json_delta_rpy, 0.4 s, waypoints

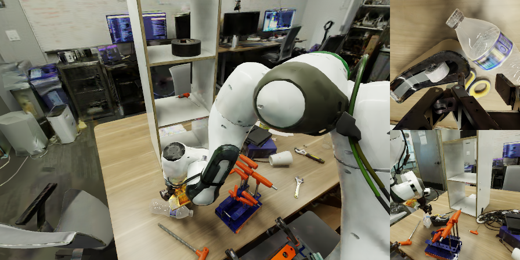R 508 218 112, 20 -6 -98, -1 100 -7, 40. Camera 28 368 832, 73 -36 -59, -44 -90 0

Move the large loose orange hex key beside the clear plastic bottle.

{"arm": {"position": {"x": -141.6, "y": 27.0, "z": -11.8}, "rotation": {"roll": 3.1, "pitch": 10.9, "yaw": 27.5}, "grip": 0.43}}
